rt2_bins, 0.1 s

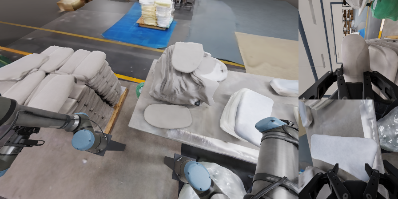R 317 -728 276, 38 -14 -92, -90 19 -40, 87. L 42 744 241, 99 13 0, 0 0 -100, 51. Camera 37 -77 848, 49 13 -86, 25 -97 0

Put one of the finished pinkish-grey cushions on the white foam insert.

0 120 131 125 131 128 122 2 128 128 128 128 128 128 224
